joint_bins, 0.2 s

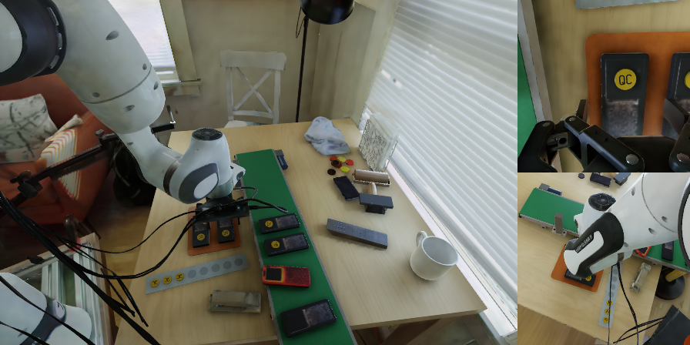R joints 6 25 5 -142 -13 166 -43, 449 109 18, 0 -1 -100, -93 37 0, 88. Camera 303 -359 679, 38 63 -68, 85 -53 -2

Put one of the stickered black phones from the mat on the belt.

128 128 128 128 128 128 128 255
